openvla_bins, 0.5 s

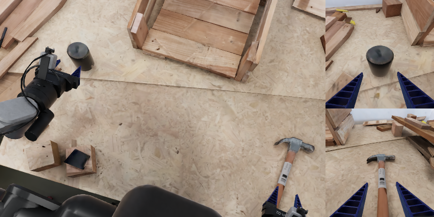R 387 263 993, 36 -72 59, 92 38 -10, 61. L -311 -145 1058, 26 -64 72, 95 30 -7, 73. Camera 1120, 0 -25 -97

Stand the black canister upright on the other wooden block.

128 128 128 128 128 128 154 134 115 146 128 128 128 255
